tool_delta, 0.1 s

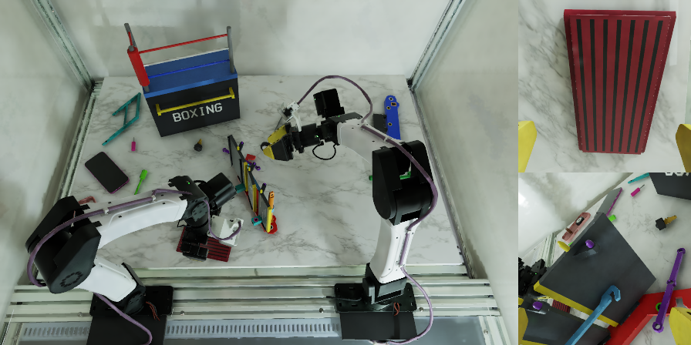R 33 784 538, -95 32 -6, 14 58 80, 93. L -138 893 322, 1 100 2, -21 2 -98, 92. Camera 946, 0 87 50, 100 -1 0

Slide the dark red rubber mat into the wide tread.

R500500500500500500499 L496506517498499500501
